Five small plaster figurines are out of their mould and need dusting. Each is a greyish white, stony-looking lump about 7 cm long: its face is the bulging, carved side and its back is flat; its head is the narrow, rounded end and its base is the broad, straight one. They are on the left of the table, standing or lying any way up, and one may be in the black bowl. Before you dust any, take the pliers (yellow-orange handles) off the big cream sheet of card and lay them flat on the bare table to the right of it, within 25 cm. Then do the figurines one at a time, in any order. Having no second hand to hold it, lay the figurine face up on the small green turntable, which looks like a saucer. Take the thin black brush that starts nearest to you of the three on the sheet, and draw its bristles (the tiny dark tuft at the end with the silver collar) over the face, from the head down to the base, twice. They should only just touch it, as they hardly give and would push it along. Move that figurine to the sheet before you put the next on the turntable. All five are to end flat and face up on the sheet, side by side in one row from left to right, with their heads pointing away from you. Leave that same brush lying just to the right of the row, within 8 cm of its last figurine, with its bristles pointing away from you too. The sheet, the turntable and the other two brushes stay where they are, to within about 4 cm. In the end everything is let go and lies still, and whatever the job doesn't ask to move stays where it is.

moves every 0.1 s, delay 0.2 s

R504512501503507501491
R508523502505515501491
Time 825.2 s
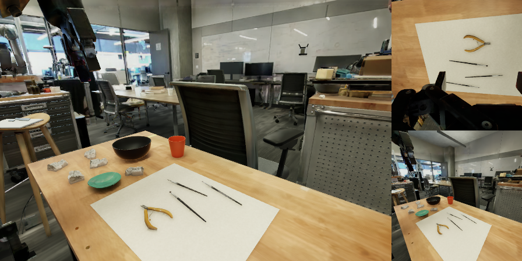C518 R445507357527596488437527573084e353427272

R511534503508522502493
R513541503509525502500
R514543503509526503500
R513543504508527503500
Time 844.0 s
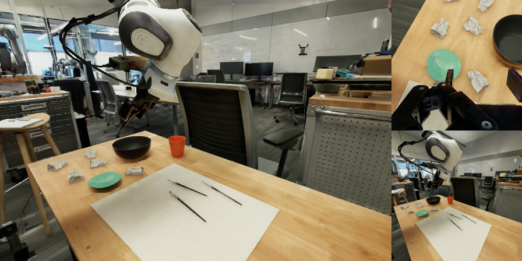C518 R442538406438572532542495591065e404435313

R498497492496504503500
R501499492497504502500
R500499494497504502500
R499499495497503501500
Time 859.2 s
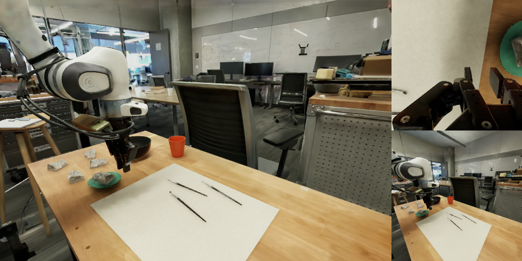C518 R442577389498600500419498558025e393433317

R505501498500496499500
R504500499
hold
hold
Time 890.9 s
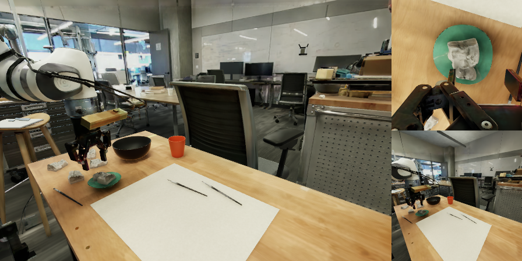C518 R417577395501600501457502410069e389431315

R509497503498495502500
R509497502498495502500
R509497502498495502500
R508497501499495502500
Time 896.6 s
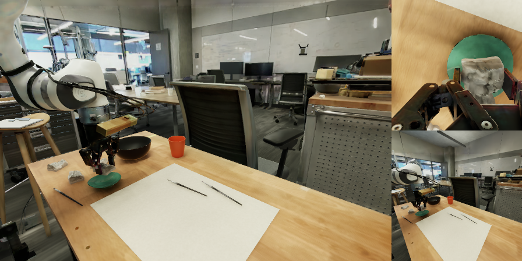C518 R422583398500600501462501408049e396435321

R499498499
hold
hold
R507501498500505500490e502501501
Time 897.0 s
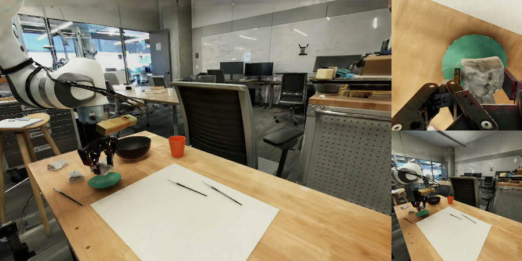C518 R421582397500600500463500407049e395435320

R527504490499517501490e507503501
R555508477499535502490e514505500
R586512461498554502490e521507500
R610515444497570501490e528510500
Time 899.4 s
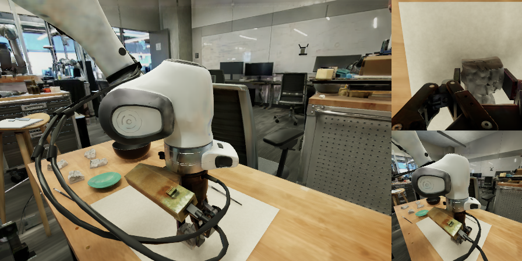C518 R496588333499600500425499567049e414441315

R499498500
R498498500
R499498500
R499498500
R499498500
R499498500
R499498500
R499508500
R499518500
R499523500
R499526500
R500524499
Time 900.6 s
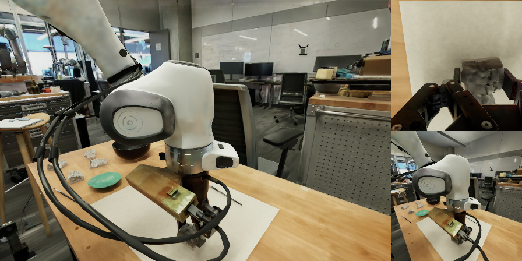C518 R496589333500600500425500567049e415442315

R502520499
R503514499
R504511500
R504508501
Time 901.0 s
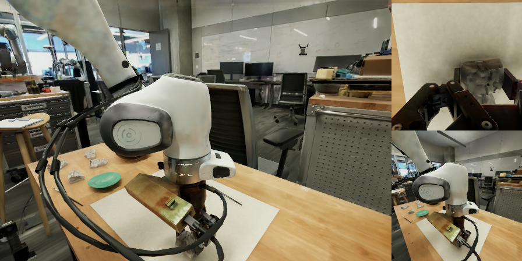C518 R495594333500600499426500567049e417444317

R504508501
R504508501
R504508501
R504507501501499500514
R503505501500499500510
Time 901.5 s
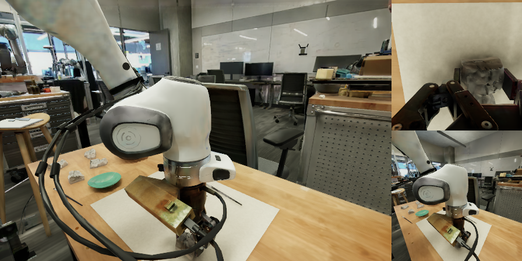C518 R495595333500600500426500567049e418445317

R503503501500500500510
R501501501
R500485501
R499469500
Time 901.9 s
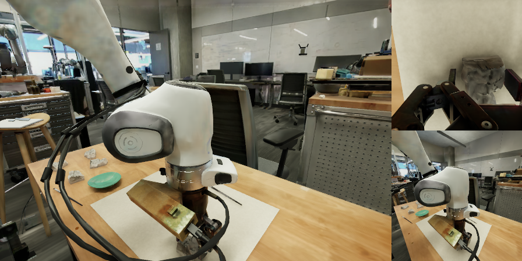C518 R496596333500600500425500567059e418445317

R498455499
R495444498
R490454498
R486468498499502503500
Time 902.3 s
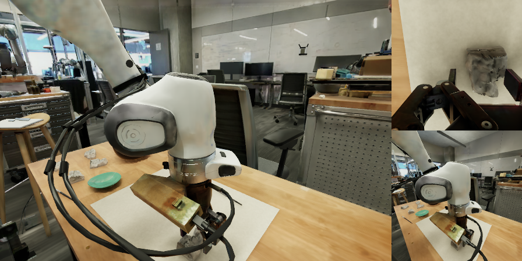C518 R499591334502600501425501566059e417444316

R484483496498502503500
R483493494497502503500
R483496494497502503500
R485495494497502503500
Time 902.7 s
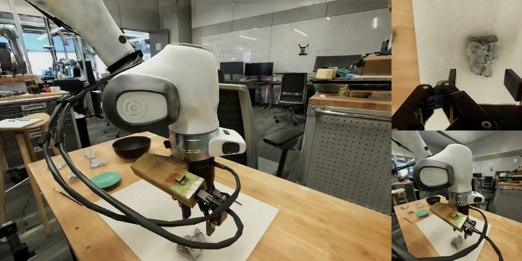C518 R500582334502600502424500565059e413439313

R488494496498502502500
R492493498
R495494499
R498497499
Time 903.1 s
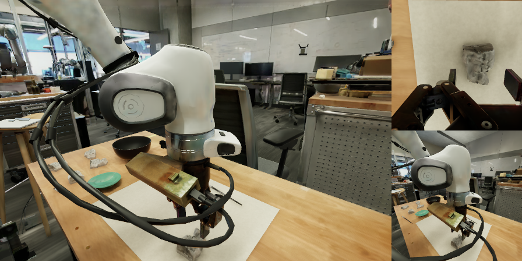C518 R496582333500600500425500566059e411439313

hold
hold
R502502500
R502502501
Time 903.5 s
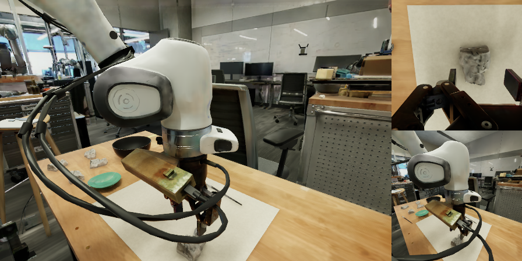C518 R495580333500600500426500567059e410438312

R502502501
R502502501
R502502501
R502502501
R502502501
R502502501
R493503518500494500500e499501504
R466504561500481501500e489499512
R421504617501461502500e475497521
R428503603501466501500e476497519
R384500627501453501500e463493520
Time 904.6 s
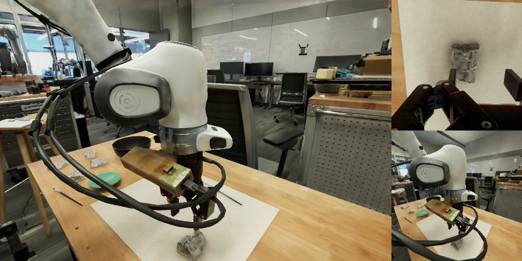C518 R491581341499600499419500559059e409438314

R416497579501467500500e472493509
R372493592502454500500e460490508
R408491558502466499500e470490501
R363489568503453499500e459488500
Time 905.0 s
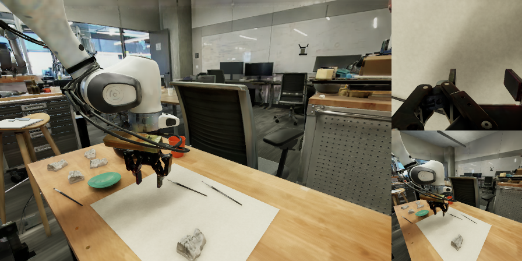C518 R457583382496600498401497516059e399437322

R401490542503466498500e470490496
R370488542504457498500e462489495
R364488530504456498500e462489492
R399489518504466499500e471490491
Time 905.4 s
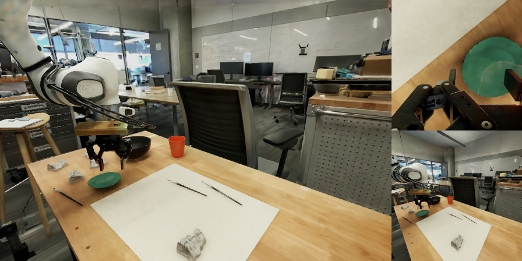C518 R419582401497600497403497474059e389436325

R425490508504474499500e478492490
R470492500504486499500e490493490
R495494497503493499500
R505496497503496500500
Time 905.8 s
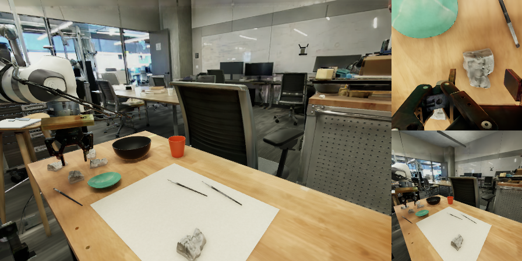C518 R388580407499600497416498446059e381434325

R506496497503497500500
R505496498503498500500
R504496498503498500500
R503496498
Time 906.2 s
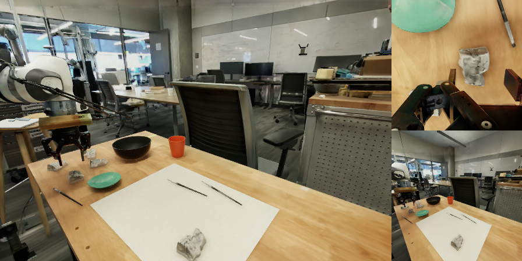C518 R389580407499600498417498444059e381434324

R502496498
R500497499
hold
hold
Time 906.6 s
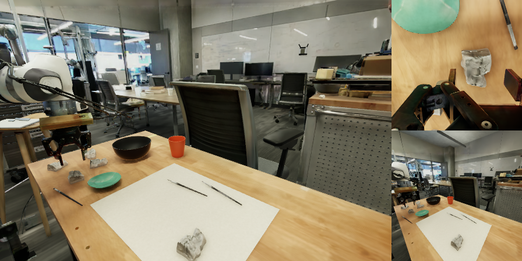C518 R390579406500600500418500443059e381433323

R499501501
R499502501
R499502501
R499502501
R499502501
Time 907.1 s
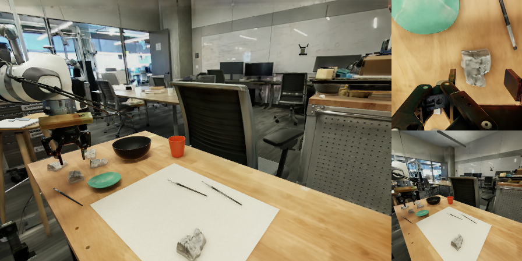C518 R390579406500600500418500443059e381433322

R499501501
R499502501
R499501501
R497516502500500500513
R496531503499500500513
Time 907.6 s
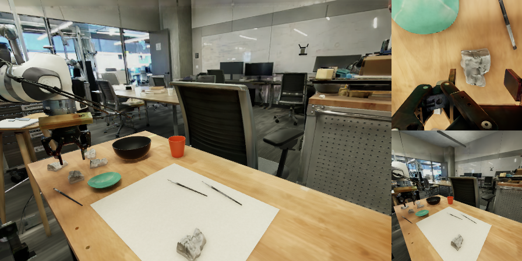C518 R390579406499600500418500443059e381433323

R495539503499500499510
R496541503
R498538504
R501530506
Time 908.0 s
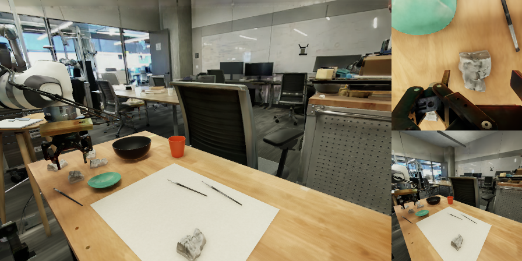C518 R389585406499600500418499443072e382435326

R503523507
R503516507
R503511507
R503507507
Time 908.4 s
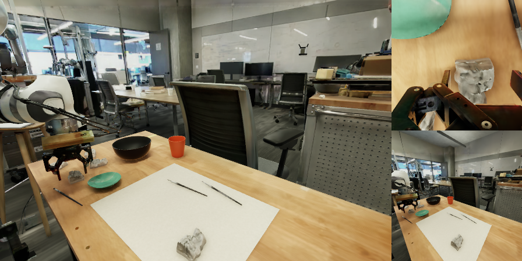C518 R388595405498600500419498442072e383440333

R503505506
R503503506
R503503505
R502503505
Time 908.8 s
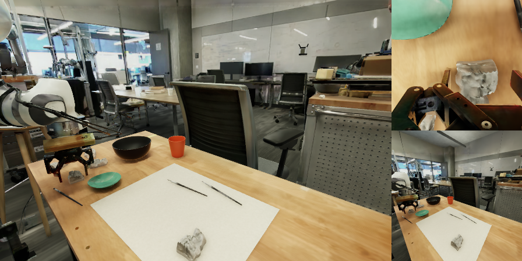C518 R388596406498600500419498442072e383441335

R502503505
R502503504500501499494
R501502503500501499494
R501501502500501500491
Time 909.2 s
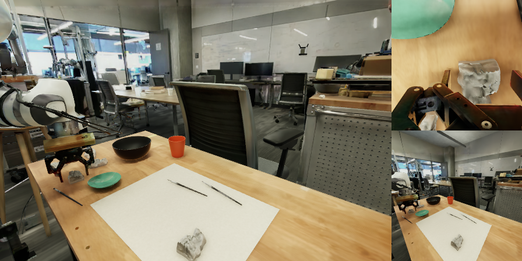C518 R388596407500600500418499443070e383441335

R501500501500501500495
R500499500500500500460
R500499499500500500460
R500499499500500500460
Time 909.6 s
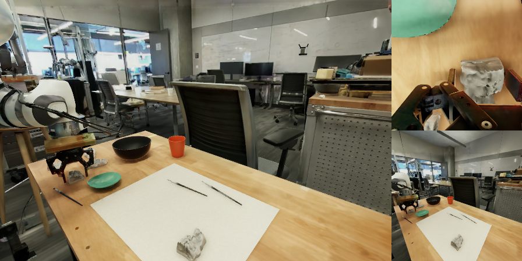C518 R389597407500600500418500443058e383442336

R500499499500500500460
R500499499500500500460
R500499499500500500460
hold
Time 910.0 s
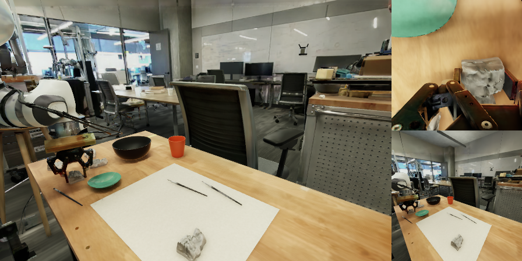C518 R389597407500600500418500443050e383442335

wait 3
R502485498500499500490
R504470498500498500490
R515463494500492500490
R526459488499486500490
R537465482498481501490
R543473478498478501490
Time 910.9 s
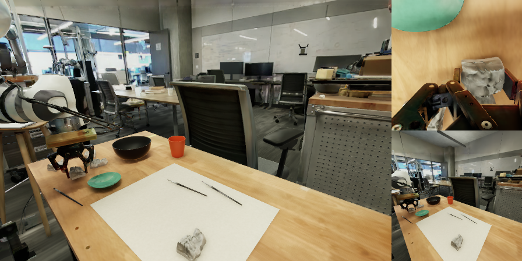C518 R392590409501600502420502440050e384439332

R544480477498476501490
R541485477498475502490
R526489482498481502490
R522490484498482502490
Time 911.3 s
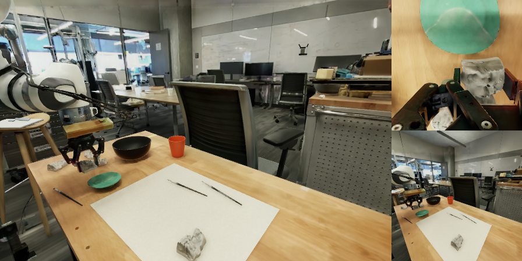C518 R407584405502600501435502424050e387436326

R518490486498483502490
R517489487498484502490
R514490488498487502490
R512493490498489502490
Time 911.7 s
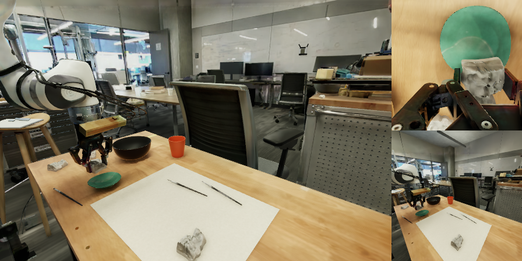C518 R415583402502600501447502415050e389435324

R509496491499490502490
R507498492499491502490
R506499493499492502490
R505501493499493502490
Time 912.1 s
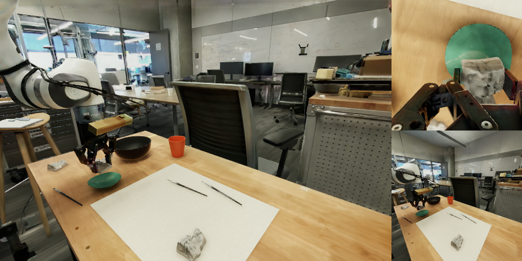C518 R419583400502600501454502411050e391435323

R505502494499493502490
R505503494499493502490
R504503495499494502490
R502503496499495502490
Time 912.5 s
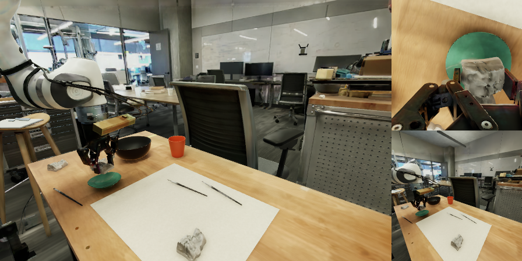C518 R421583399502600501458501409050e391435322

R500502497499496502490
R499501498499497502490
R498501499499497502490
R499501499499497502490
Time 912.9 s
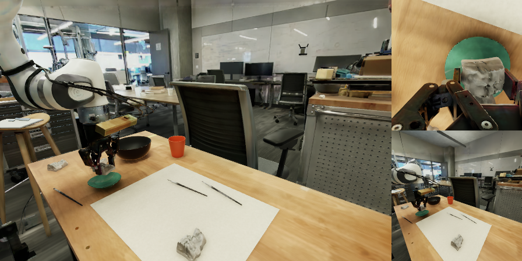C518 R422583398502600500460501408050e392435322

R499501499499498502490
hold
hold
hold
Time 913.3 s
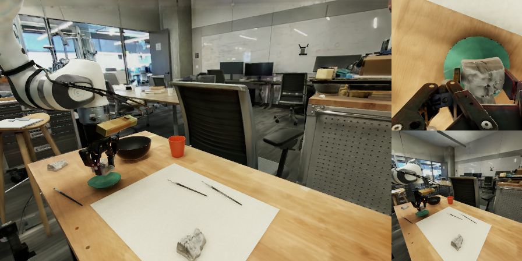C518 R422584397501600500462500407050e392435322

R499499502
R500499502
hold
hold
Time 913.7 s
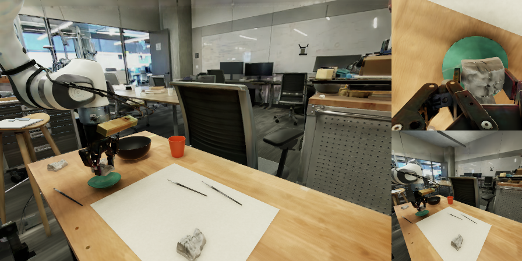C518 R422583398500600500462500407050e393435322

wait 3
R500510500501499500490
R500520501502499501490
R500524502
R501524503
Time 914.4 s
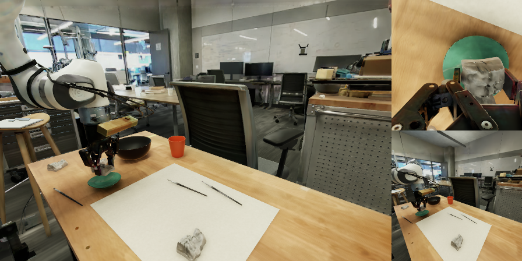C518 R422585397499600499463499407050e393436323

R502519505
R502513505
R503507506503500498490
R503503505503500498490
